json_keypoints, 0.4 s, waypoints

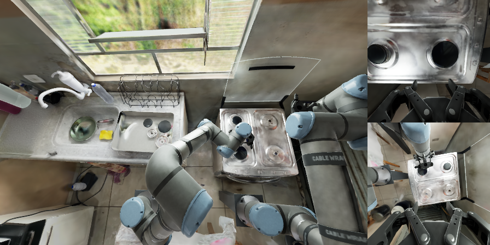R 391 -449 411, 0 0 -100, 99 -16 0, 80. L 383 -228 84, 0 0 -100, -100 -2 0, 88. Camera 145 -1 1083, 37 9 -93, 3 -100 -8
{"right": {"points": [390.6, -448.8, 531.5, 341.1, -441.0, 411.5, 440.0, -457.4, 411.5]}, "left": {"points": [383.2, -227.9, 204.5, 329.4, -228.8, 84.5, 437.0, -226.5, 84.5]}}

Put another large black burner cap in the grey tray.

{"right": {"points": [390.4, -448.9, 531.4, 340.7, -441.2, 411.4, 439.8, -457.4, 411.4]}, "left": {"points": [334.8, -262.1, 184.0, 280.9, -261.7, 64.0, 388.5, -261.9, 64.0]}}
